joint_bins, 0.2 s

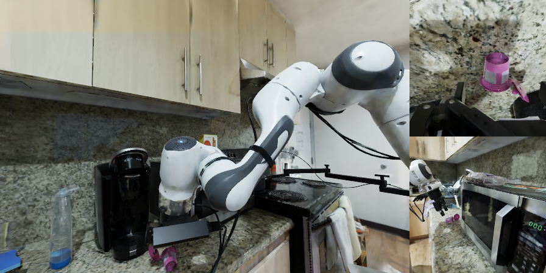R joints -15 21 34 -116 -53 136 98, 633 126 74, 32 -29 -90, 67 74 0, 87. Camera 304 517 375, 48 -88 5, -88 -48 -2

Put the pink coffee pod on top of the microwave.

129 134 125 130 123 130 130 255
